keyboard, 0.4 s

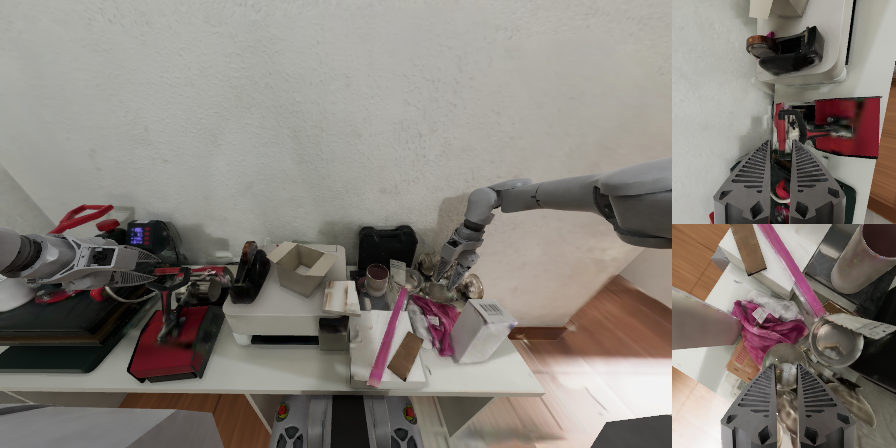R 396 591 512, -11 99 -6, -51 -1 86, 37. L -497 390 390, -4 77 64, 4 64 -77, 36. Base. Camera 703, 0 54 84, 100 1 0

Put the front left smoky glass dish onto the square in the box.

R> a19 r53 s4 k1 x5
